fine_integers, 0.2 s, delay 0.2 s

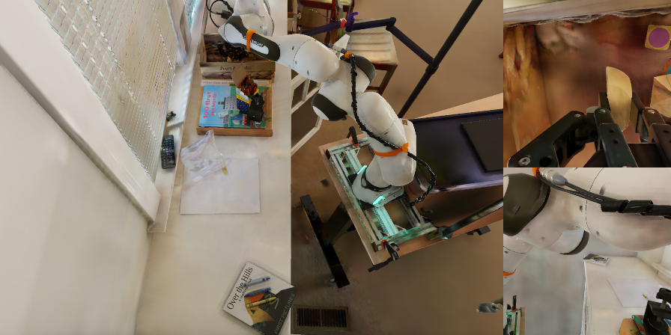R 447 -643 45, 27 -12 -95, -89 34 -30, 23. Camera 657 392 1080, -13 -44 -89, -96 29 0
44661,-64345,4514,-16759,24334,-3790,2314

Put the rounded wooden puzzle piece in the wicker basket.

45181,-64107,4619,-16722,24233,-3831,57
